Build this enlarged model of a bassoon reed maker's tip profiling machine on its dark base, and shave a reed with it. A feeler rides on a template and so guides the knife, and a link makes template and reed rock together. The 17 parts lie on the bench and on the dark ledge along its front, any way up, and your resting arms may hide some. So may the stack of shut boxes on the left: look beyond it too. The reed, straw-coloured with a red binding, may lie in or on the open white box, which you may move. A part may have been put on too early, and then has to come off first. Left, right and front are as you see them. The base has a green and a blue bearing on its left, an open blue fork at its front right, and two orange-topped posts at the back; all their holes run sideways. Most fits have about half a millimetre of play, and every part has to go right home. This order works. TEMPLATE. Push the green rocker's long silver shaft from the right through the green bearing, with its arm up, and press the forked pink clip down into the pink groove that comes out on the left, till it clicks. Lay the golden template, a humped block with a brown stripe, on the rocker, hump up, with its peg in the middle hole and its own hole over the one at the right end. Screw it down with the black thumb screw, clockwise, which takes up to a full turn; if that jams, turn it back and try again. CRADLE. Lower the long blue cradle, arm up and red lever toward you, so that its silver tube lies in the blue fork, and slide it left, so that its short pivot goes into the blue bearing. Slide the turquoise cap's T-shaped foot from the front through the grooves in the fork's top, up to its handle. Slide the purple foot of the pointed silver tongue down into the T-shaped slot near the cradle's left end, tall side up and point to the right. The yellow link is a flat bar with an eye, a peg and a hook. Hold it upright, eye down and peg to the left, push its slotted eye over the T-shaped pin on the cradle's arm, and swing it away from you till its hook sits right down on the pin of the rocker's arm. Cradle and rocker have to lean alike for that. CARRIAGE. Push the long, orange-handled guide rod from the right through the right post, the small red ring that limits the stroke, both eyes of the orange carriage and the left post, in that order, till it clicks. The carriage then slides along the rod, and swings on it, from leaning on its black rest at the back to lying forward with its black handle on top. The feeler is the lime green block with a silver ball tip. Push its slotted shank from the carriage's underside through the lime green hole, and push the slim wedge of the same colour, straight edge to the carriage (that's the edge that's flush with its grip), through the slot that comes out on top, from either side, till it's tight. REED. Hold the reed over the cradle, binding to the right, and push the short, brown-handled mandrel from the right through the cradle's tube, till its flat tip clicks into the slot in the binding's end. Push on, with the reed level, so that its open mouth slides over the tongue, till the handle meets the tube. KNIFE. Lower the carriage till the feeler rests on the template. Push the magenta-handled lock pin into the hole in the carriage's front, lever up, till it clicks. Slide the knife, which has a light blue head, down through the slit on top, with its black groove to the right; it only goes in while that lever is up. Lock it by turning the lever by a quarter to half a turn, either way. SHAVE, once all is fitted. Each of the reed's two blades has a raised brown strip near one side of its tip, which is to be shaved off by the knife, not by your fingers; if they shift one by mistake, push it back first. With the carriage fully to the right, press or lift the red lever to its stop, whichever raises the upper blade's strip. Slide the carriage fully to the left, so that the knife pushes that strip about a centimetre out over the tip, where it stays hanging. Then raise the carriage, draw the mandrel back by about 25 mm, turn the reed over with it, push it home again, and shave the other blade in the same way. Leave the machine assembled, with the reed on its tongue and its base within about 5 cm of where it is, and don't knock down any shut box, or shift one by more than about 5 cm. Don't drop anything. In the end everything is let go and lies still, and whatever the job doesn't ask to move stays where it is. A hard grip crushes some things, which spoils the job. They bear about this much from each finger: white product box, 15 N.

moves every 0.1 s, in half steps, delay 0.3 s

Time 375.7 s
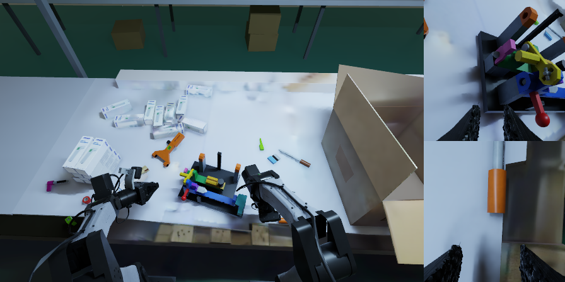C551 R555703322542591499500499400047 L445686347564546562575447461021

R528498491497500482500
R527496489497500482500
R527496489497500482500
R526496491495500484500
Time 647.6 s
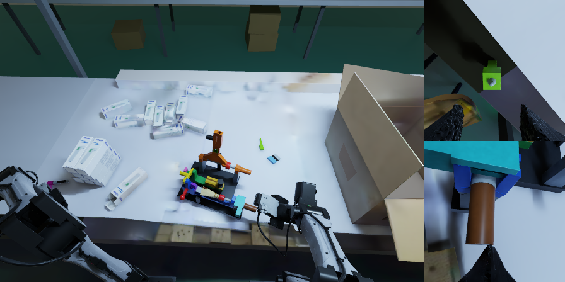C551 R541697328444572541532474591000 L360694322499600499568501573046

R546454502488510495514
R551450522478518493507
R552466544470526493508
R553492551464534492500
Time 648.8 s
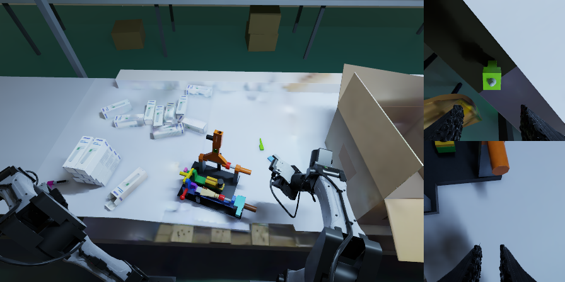C551 R555682348451577541552488584019 L360694322499600499568501573046

R544528574479548485507
R544526576483546485500
R542528582485550483508
R542528588489552483508
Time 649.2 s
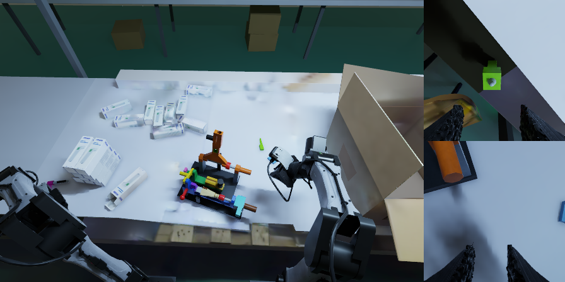C551 R558684359458582539565497576029 L360694322499600499568501573046

R542526588491550482500
R540528590495550484507
R541530594495554484507
R538528588497550484500
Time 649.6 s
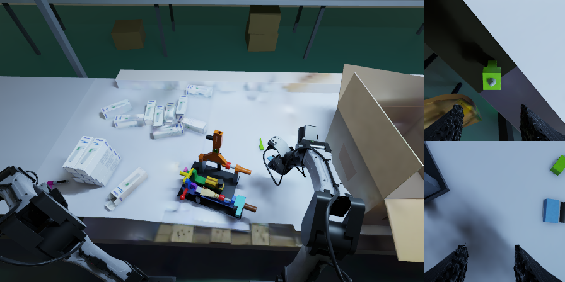C551 R559686370466585539577502564039 L360694322499600499568501573046

R534530590499552484500
R535532592501554486500
R534530588503552486500
R532532585505550486500
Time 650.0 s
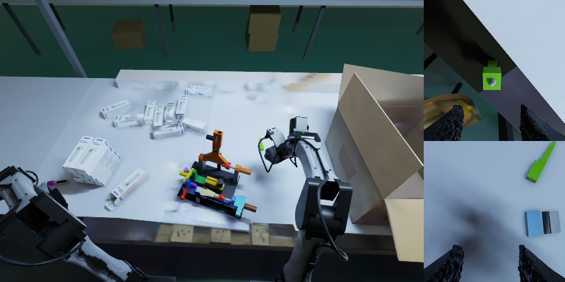C551 R559690383473587541587503549045 L360694322499600499568501573046

R532532577507548486500
R531528571507544486500
R533524564507540486500
R534516550507532486500
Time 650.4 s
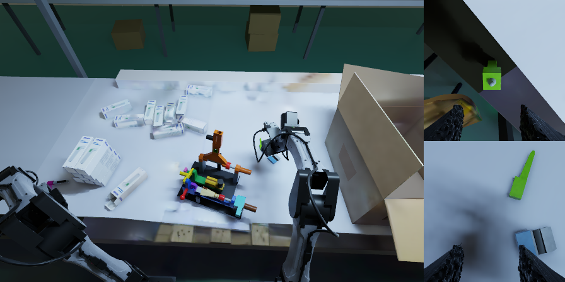C551 R558694394481588544594504534045 L360694322499600499568501573046

R536516540507528486500
R536520536507524486500
R534522536507522484500
R532524536507518484500
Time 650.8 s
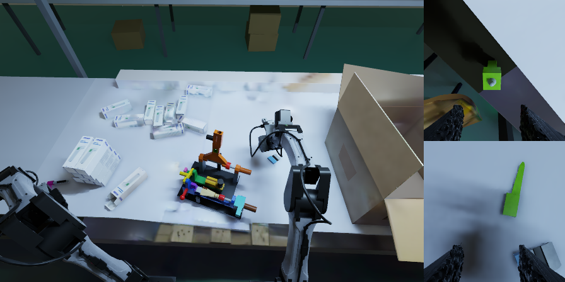C551 R558697400485588546597505523045 L360694322499600499568501573046

R530522535507518484500
R532518534509518484500
R532518534509518484500
R534514532509516484500
